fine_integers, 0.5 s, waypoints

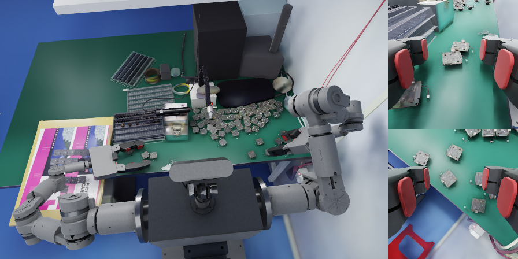R 368 -462 110, 33 27 -90, 63 -78 -1, 106. L 425 283 39, 26 -89 -36, -96 -26 -6, 106. Camera -160 24 1284, 50 -3 -87, -10 -99 -2
36819,-46226,10986,-27578,-9755,-6149,10600,42546,28271,3920,16945,-13511,12096,10600

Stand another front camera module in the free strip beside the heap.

36820,-46243,10982,-27583,-9747,-6147,10569,42543,28298,2687,16841,-13471,12131,10576
